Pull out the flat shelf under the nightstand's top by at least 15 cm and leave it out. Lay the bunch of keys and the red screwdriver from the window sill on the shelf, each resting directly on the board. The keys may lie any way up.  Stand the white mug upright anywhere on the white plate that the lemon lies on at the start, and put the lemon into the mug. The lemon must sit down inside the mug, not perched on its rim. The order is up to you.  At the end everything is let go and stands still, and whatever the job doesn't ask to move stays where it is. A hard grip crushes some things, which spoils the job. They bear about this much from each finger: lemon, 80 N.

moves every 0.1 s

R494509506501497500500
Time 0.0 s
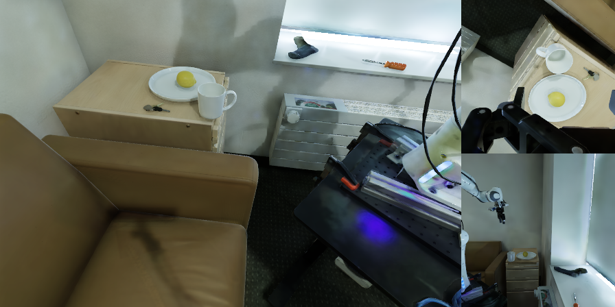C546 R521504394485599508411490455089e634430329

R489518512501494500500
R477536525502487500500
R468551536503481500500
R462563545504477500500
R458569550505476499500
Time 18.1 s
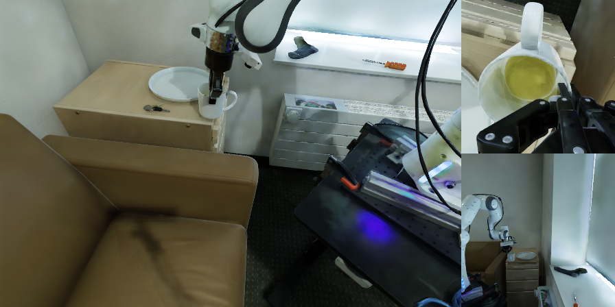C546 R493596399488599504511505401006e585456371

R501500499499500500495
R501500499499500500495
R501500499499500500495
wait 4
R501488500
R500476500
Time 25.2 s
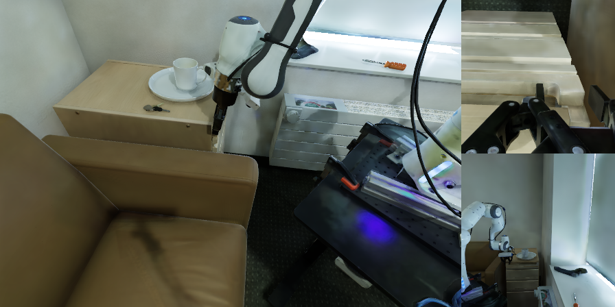C546 R496623398483599502489500401052e575471376

R504497496
R504497497
R503497498
R503496499
R502496500
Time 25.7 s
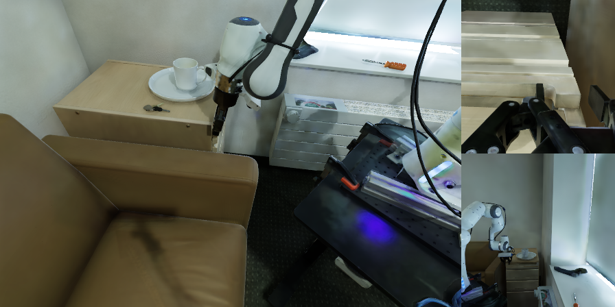C546 R497623397483599501489500401052e575471376

R501496500
R501498500
hold
hold
hold
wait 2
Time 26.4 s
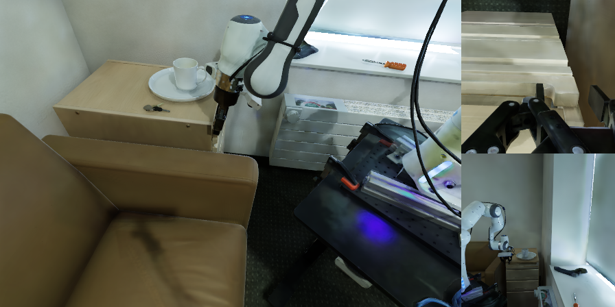C546 R497622397483599502489500401052e575470375

R500501501500500500460
R500501501500500500460
R500501501500500500460
R500501500500500500461
R499501499500500500471
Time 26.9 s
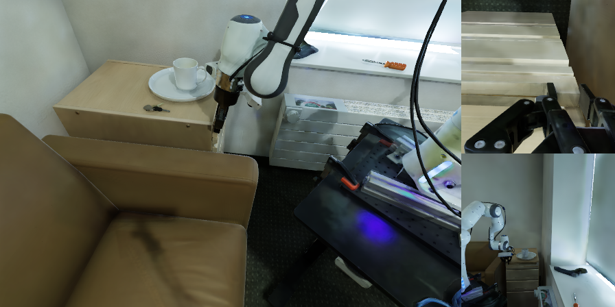C546 R497622397483599502489500401030e575470375

R499501499500500500471
R499501499500500500471
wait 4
R506501499
R513501498
R527501496
R540501495
R557500493
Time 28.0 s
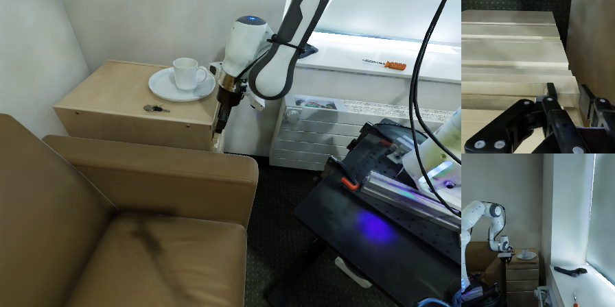C546 R500622397481598502488500401030e576469376

R568500492
R576500491499499497490
R579500491499499497490
R579500491499499497490
R579500491499499497490
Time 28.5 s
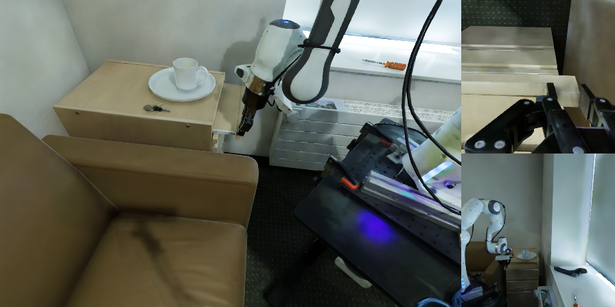C546 R520622394480598502488500401030e581463376

R577500491499499497490
R575500492499499497490
R569500492499499497490
R563500493500499497490
R553499494500499497490
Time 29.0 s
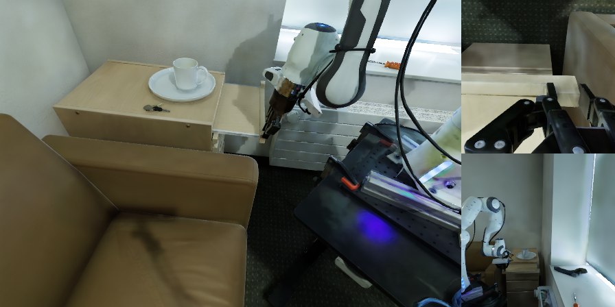C546 R540622392480598502488500401030e585460376

R545499495500499497490
R533500497500499497490
R523500498500499497490
R516500498
R513500499
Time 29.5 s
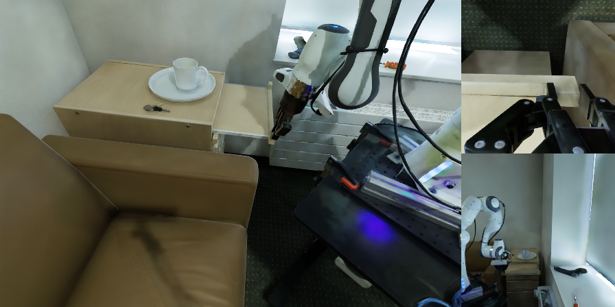C546 R546622391481598502488500401030e586459377

R513500499
R513500499
R512500499
R509500499
R506500500
R502500500
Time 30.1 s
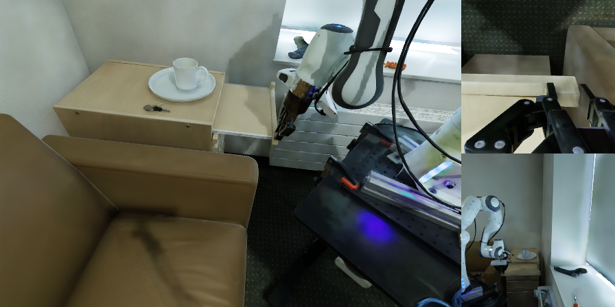C546 R550622391483598502488500401030e587458376

hold
hold
hold
hold
R498500501
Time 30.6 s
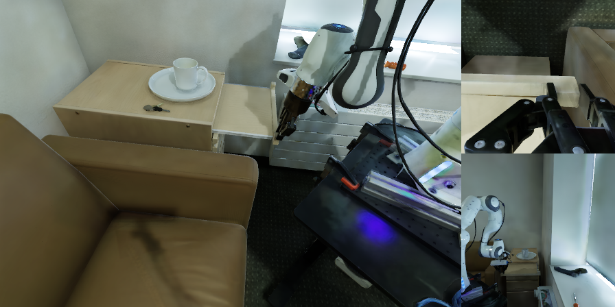C546 R550622391483599502488500401030e587458376

R498500501
R497500501
R497500501
R497500501
R497500501
R497500501
R497500501
R497500501
R497500501
R497500501
R497499501500500501521
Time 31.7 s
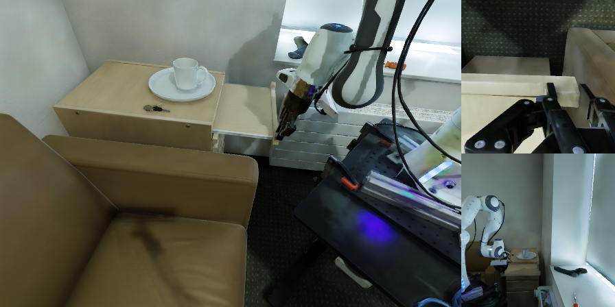C546 R550622391484599502489500401030e587458376

R497499501500500501521
R497499501500500501521
R497498501500501501514
R497487502
R497476502
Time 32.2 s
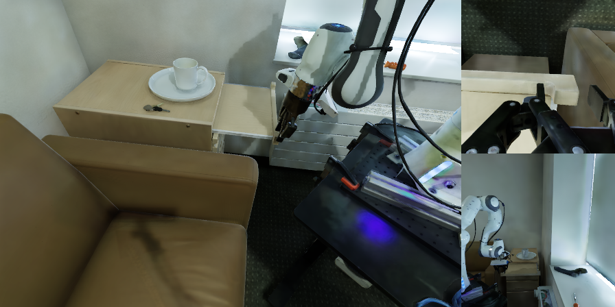C546 R549621391484599502491500400051e588457376

R478466506
R460458509
R438462513500503500500
R424469517500504500500
R416478518500505500500
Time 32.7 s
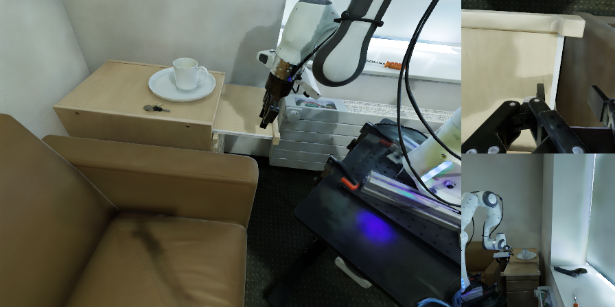C546 R531609394484599502492501400051e594451373

R412486518499505500500
R410492518499505500500
R409498519498505500500
R407502520498505500500
R406503520498505500500
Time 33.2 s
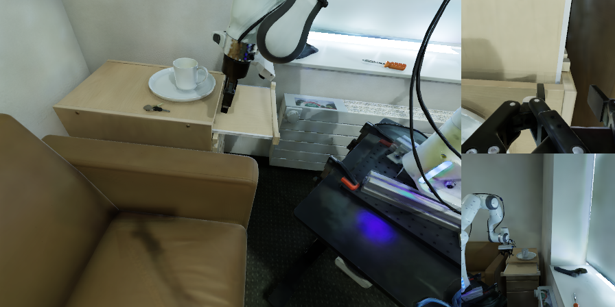C546 R499600400484599502491501400051e587456374

R404504520498505500500
R404504521499505500500
R404505522499505500500
R404506523499506499500
R412508522499506499500
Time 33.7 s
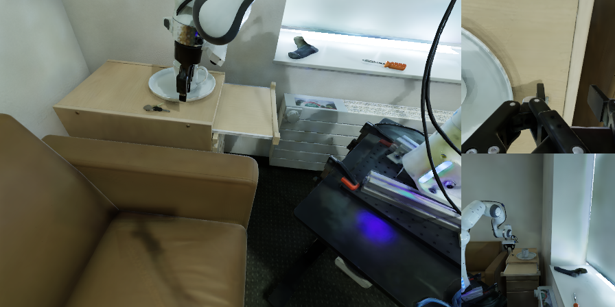C546 R467595405485599501490500401051e575471375

R419510522499506500500
R435513520500505500500
R448515519500505501500
R466516517501504501500
R479516514501504501500
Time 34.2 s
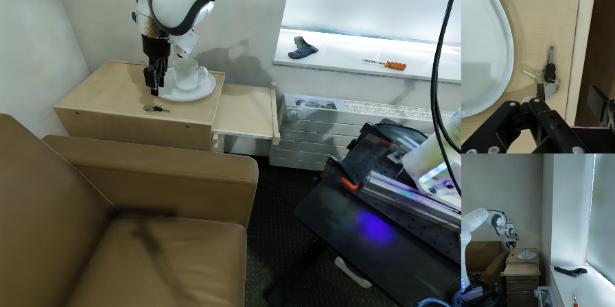C546 R448594408485599501487499401051e565488374

R489515512501503500500
R494513510
R496511509
R497511508
R498510507
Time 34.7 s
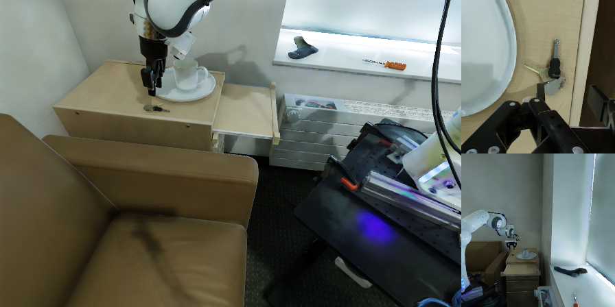C546 R446596410485599501486498401051e564492374

R499508505
R500505504
R500501502
R501498501
R501497501
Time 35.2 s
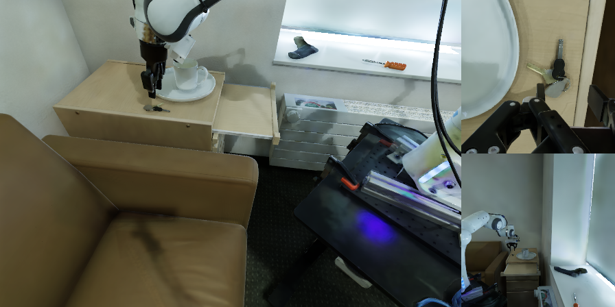C546 R445598411485599502486499401051e563495374

R502498501
R503499500
R503499500
R503499500
R503499499
R503499499
R503499499
R503499499
R503499499
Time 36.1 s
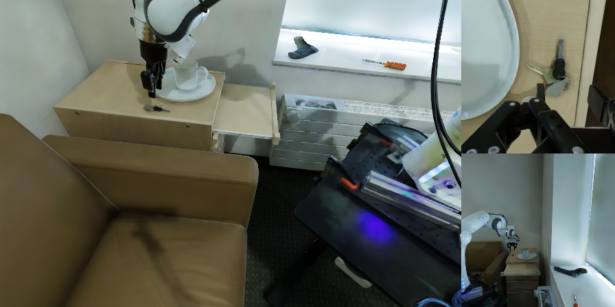C546 R445598411485599502485499401051e563495373

R502499500
R502499500
hold
hold
hold
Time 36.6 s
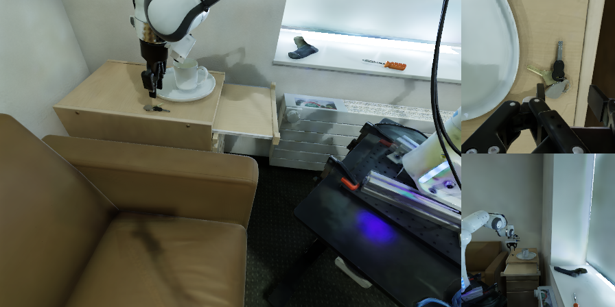C546 R446598410485599502485500401051e563494373

hold
hold
hold
R503512501500500501484
R507523500500499501484
R507535500500498501486
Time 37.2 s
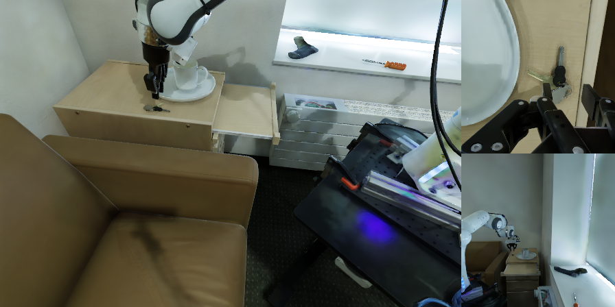C546 R448601411486599502485500401037e563494374

R505543500
R499540500
R494535501
R490526501
R488518503
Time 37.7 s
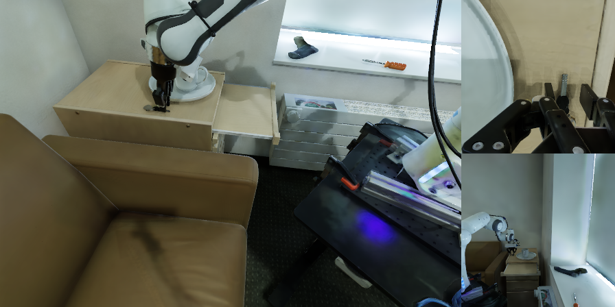C546 R451612410487599501486499401035e563498375

R486512504
R486510503501499503500
R487508503
R487507502
R488507502
R488506502
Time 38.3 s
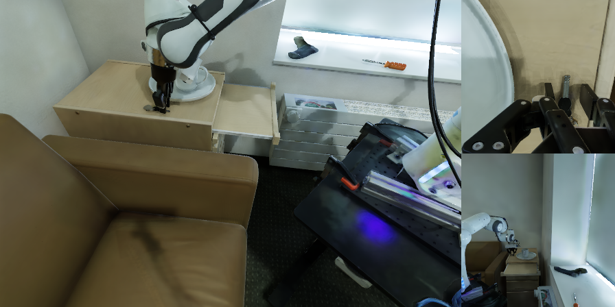C546 R451613410487599501485499401035e563500375

R488507502
R489505503
R490502504
R493502504
R496502503
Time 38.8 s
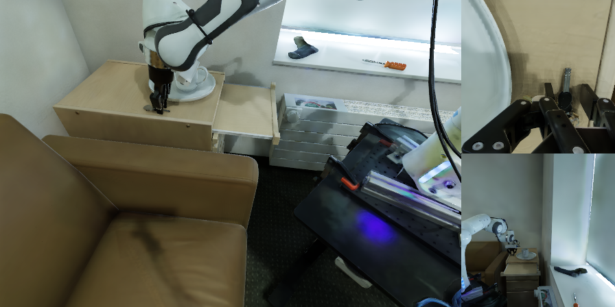C546 R448614410485599502486500401035e562503374

R499502502
R500502501
R501502500
R502502500
R502502500
R502502500
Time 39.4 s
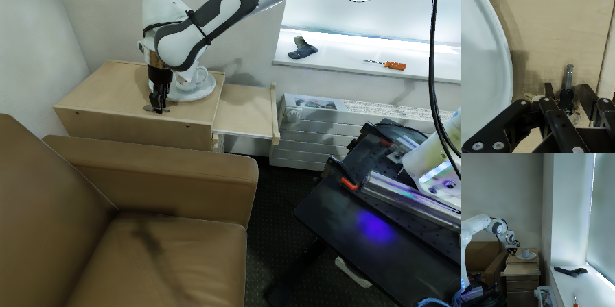C546 R447614411484599502486500401035e562504374

R502502500499500499466
R502502500499500499466
R502502500499500499468
R504503500499500499478
R505500499499500499484
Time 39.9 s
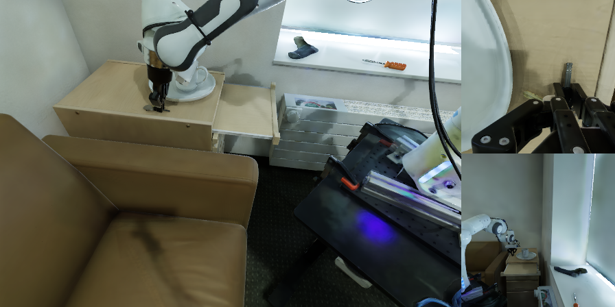C546 R447614411484599502487500401016e562503374

R505500499499500499484
R505500499499500499484
R505500499
R505500499
R505500499
R505500499
R505489499
R505479499
R515461500
R525443500
R548447500
R569457498
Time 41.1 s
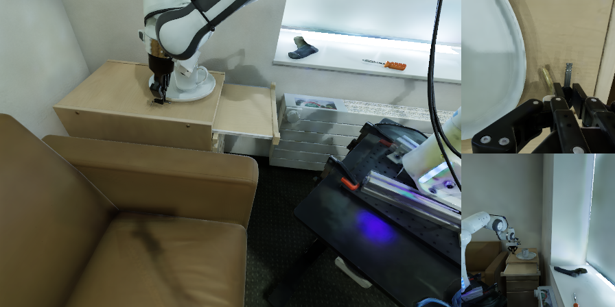C546 R450606414483599504486501401016e564495376

R587475495
R597487491498500498490
R601491488498499498490
R601491486
R600489486
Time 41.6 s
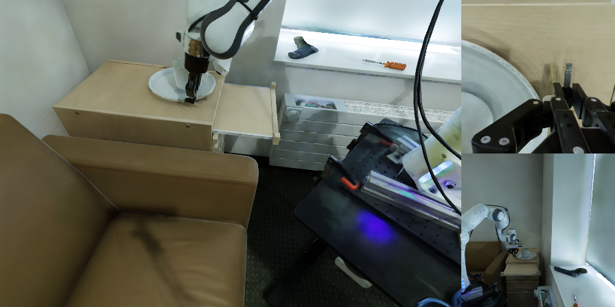C546 R477608417484599502486500401016e576476381

R598488486
R597488486
R596488487
R591489488
R587490489
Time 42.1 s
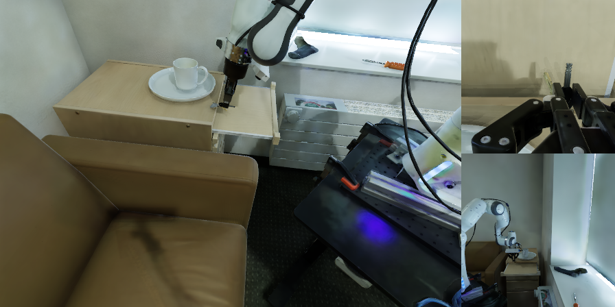C546 R507611417484599501486499401016e588465384

R574498489
R562506489
R543512488
R527515488
R515514489
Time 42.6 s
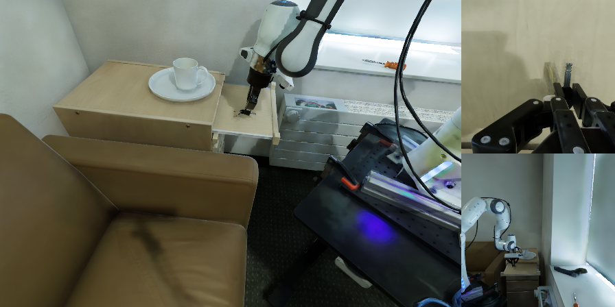C546 R524618417485599502486499401016e592463386

R507512490
R504506491
R502499494
R501494496
R501492497
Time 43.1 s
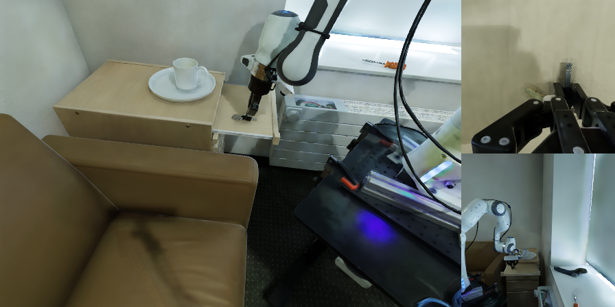C546 R525623415485599501487499401016e590466387

R501491497
R502492496
R502492496
R503492496
R503492496
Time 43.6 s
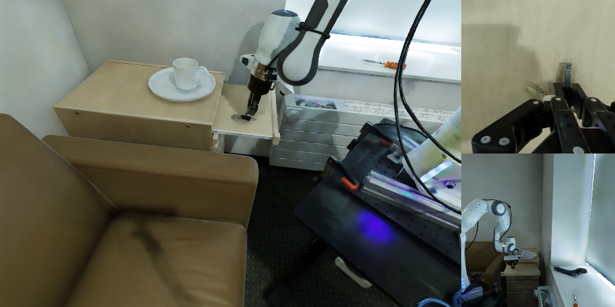C546 R525622415485599502488500401016e590466387

R504493497
R503495497
R503497498
R502499499
hold
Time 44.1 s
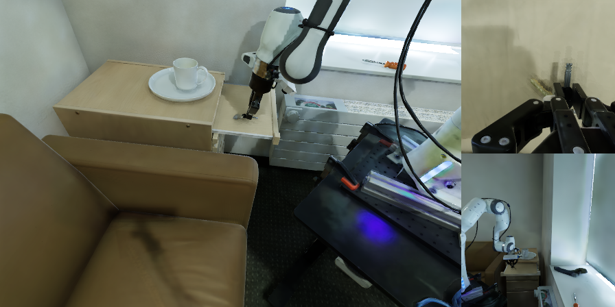C546 R526620414485599502487500401016e591464386

hold
hold
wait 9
R499501501500500500540
R499501500500500500540
R499500500500500500540
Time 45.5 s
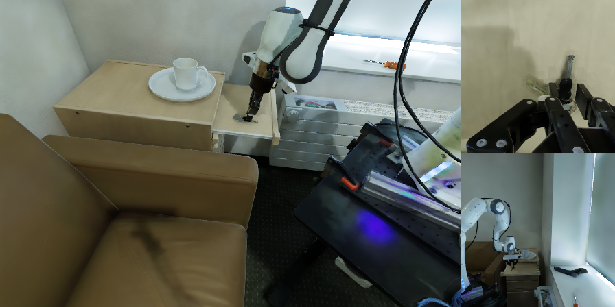C546 R526620414485599502487500401031e591464386

R499500500500500500537
R499490501500500500527
R500479501500500500518
R512462510500500499508
R526448517
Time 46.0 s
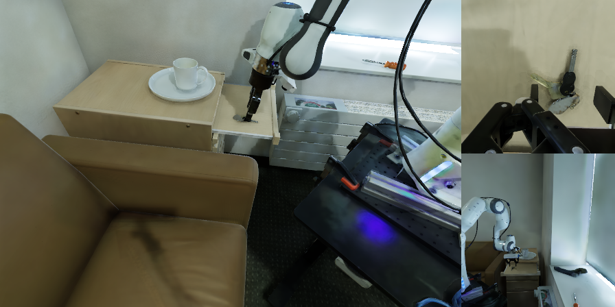C546 R525616417484599502486500401062e594461386

R548446528
R565450536499498497500
R575457539499498497500
R576462538498497497500
R573465535498497498500
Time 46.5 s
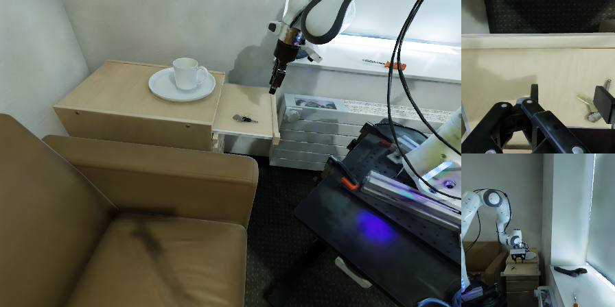C546 R548601435487599503485501401062e614450385

R569465534498497498500
R567466533498497498500
R567466533498497498500
R567469533498497498500
R567471534499497499500
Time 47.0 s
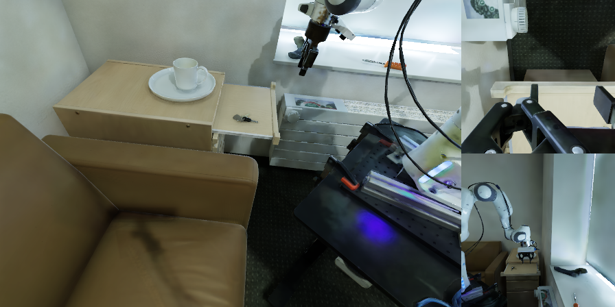C546 R576591451491600502485501401062e628445382

R567474535499497499500
R566476535498497500500
R567479534498497500500
R568482535498497500500
R569486534498497500500
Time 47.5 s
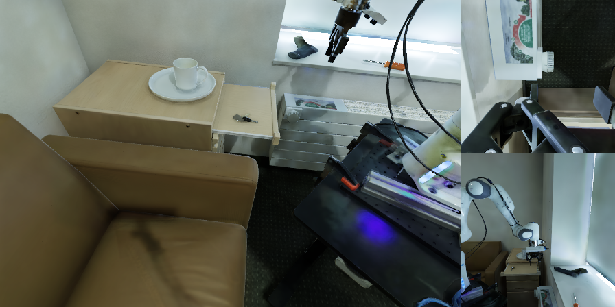C546 R606584466495600502486501401062e637443379

R570489534498497501500
R570493533498497501500
R569497534498497502500
R569502534498497502500
R569505535498497502500
